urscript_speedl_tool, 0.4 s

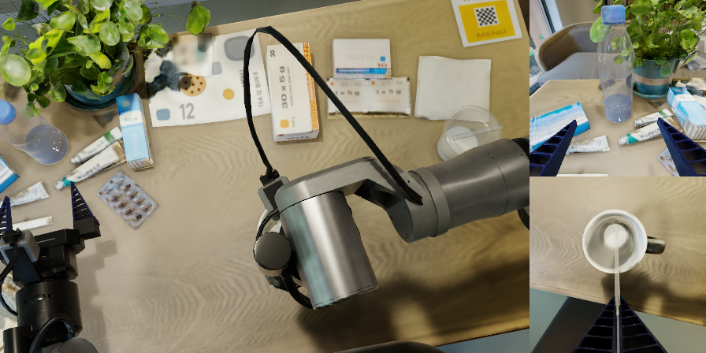R 64 860 64, -2 100 4, 88 0 48, 5. L -357 942 177, -23 17 96, 97 1 23, 103. Camera 1040, 0 98 21, 100 0 0

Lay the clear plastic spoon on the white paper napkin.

speedl(in_tool([-0.040, 0.000, -0.209, 0.00, 0.12, -0.01]), a=5) # right
rq_move(255) # right
speedl(in_tool([0.000, 0.000, 0.000, 0.00, 0.00, 0.00]), a=5) # left
rq_move(0) # left
